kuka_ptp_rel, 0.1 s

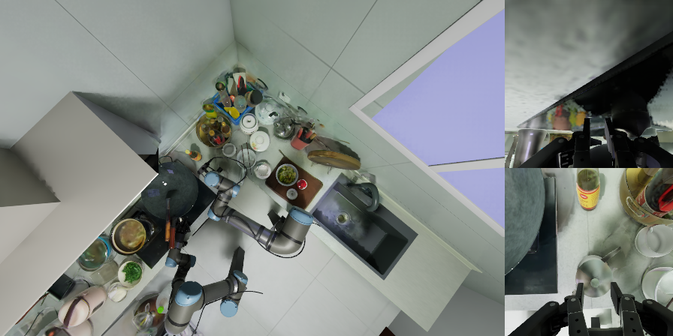R joints -75 -105 -87 -67 88 14, 655 -275 248, 21 0 -98, 0 -100 0, 40. L joints -70 -126 -124 4 39 -121, 629 165 20, 51 -62 -60, 77 64 -1, 23. Camera 418 -394 1453, 7 -7 -100, -74 -67 0

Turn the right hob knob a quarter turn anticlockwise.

R: GRIP(40.5)
L: PTP_REL {A1 -0.08, A2 -0.05, A3 0.07, A4 0.07, A5 0.04, A6 -0.12}
L: GRIP(23.8)
